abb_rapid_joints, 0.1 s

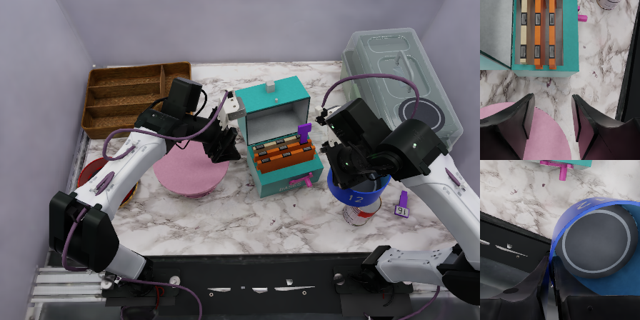R joints 42 71 92 -86 8 15, 169 -172 277, 40 18 -90, 43 -90 1, 4. L joints -26 86 75 -37 44 25, 289 53 218, 14 -83 -54, -95 -27 17, 41. Camera -156 38 956, 48 0 -88, -1 -100 -1
T_ROB_R: MoveAbsJ [41.7,70.5,91.6,-85.6,8.2,14.5], vmax, fine, tool0;
T_ROB_R: g_MoveTo 3.7;
T_ROB_L: MoveAbsJ [-25.9,86.3,75.4,-36.8,44.0,25.4], vmax, fine, tool0;
T_ROB_L: g_MoveTo 40.8;

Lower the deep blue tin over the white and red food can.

T_ROB_R: MoveAbsJ [31.5,63.3,79.5,-77.9,13.9,21.7], vmax, fine, tool0;
T_ROB_R: g_MoveTo 0.0;
T_ROB_L: g_MoveTo 42.0;
